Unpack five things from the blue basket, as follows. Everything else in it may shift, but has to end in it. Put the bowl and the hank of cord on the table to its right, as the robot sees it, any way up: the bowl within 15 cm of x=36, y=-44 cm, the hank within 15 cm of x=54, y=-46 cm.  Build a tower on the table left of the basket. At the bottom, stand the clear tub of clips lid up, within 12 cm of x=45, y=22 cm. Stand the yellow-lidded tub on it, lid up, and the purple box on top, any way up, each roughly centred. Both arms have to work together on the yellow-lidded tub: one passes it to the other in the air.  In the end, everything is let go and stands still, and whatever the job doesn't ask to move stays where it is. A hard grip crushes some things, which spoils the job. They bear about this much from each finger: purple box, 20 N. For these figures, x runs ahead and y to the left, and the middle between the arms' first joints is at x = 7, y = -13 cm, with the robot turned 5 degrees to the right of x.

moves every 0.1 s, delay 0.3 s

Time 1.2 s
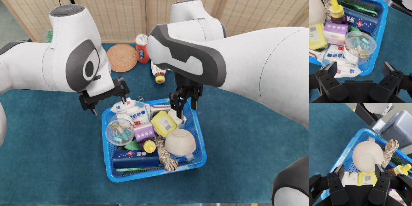C567 R523669311508578438422466448060e555556254 L466663313509596472405500469085e435542227

R500511490496506498500 L501512497499509497500
R499505496498503499500 L501504499499504498500
R499502498
R500500501
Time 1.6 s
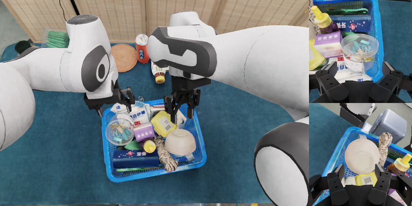C567 R522676307503571429414466462060e555561261 L467671311508594466400506492085e438543234

hold
hold
hold
hold
hold
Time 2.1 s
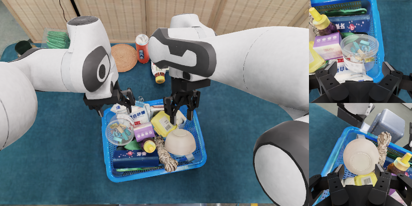C567 R522676306503570429414466463060e555561261 L467671311509594466401507492085e439544235

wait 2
R499506493 L501508498
R499512487 L502516495500501500500
R498515484 L503523493
R499512486 L503524492
R499507490 L502517494
R500506492 L501512496
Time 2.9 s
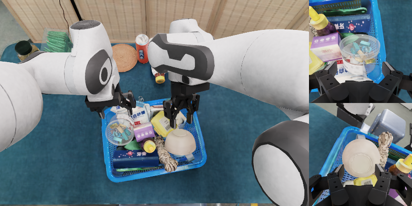C567 R522681302504570428414466463060e555561261 L468678309508593465400506493085e440544238

R499503495 L501508498
R499500498 L501509497
R499499500500500501474 L501506498
R499499500500499500474 L501502499
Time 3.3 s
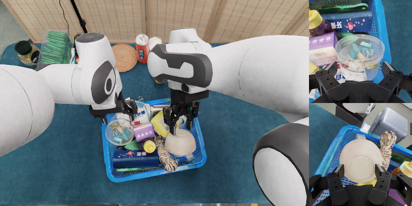C567 R522683299504570429413467463060e555561261 L468682307509594466400507493085e441545240

R499499499500500500477 L500500500501500500479
R500500500500500500486 L500500500501500500479
R501501500500500501488 L500500499501500500481
R500500500500500500488 L500501499501500500484
